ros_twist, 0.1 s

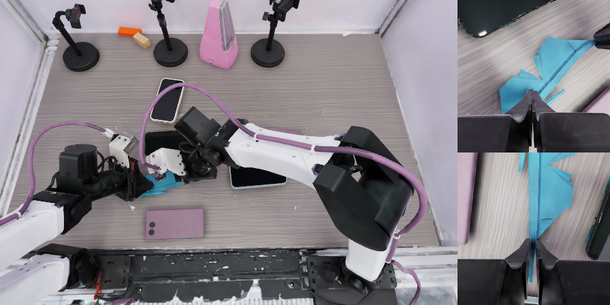R 227 67 33, -13 53 -84, 96 28 3, 8. L 212 187 21, 48 -58 -66, -42 -81 40, 0. Camera 15 -13 709, 38 -1 -92, 0 -100 1

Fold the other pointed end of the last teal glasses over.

right_twist: {linear: {x: -0.015, y: 0.020, z: 0.014}, angular: {x: -0.41, y: -0.18, z: 0.04}}
right_gripper: {position: 0.001}
left_twist: {linear: {x: 0.000, y: 0.000, z: 0.000}, angular: {x: 0.00, y: 0.00, z: 0.00}}
left_gripper: {position: 0.000}
